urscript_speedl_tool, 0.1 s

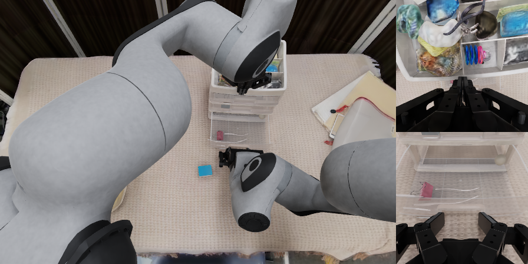R 132 832 243, 4 71 71, 100 0 -6, 55. L 120 626 363, -1 100 1, 99 1 -14, 1. Camera 855, 0 94 35, 100 1 0

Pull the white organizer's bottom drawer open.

speedl(in_tool([-0.020, -0.002, 0.009, 0.00, 0.00, 0.00]), a=5) # right
rq_move(86) # right
speedl(in_tool([-0.014, -0.019, -0.191, 0.00, 0.00, 0.00]), a=5) # left
rq_move(254) # left
